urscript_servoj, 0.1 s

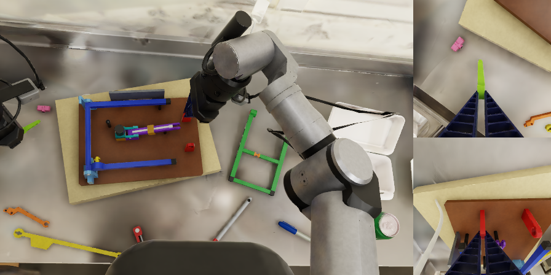R joints -79 -30 51 -52 -84 82 26, 476 -47 91, -4 26 -97, -99 -14 0, 8. L joints -54 81 -55 -95 86 67 108, 407 348 82, 16 -10 -98, -73 -68 -5, 11. Camera 142 10 878, 32 -13 -94, 1 -99 14
servoj([-1.3822, -0.5218, 0.8822, -0.8991, -1.4685, 1.4390, 0.4512]) # right
rq_move(235) # right
servoj([-0.9497, 1.4119, -0.9586, -1.6592, 1.4956, 1.1713, 1.8770]) # left
rq_move(227) # left

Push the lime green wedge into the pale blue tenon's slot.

rq_move(255) # right
servoj([-0.8969, 1.4383, -0.9252, -1.7544, 1.5120, 1.1419, 1.9920]) # left
rq_move(255) # left
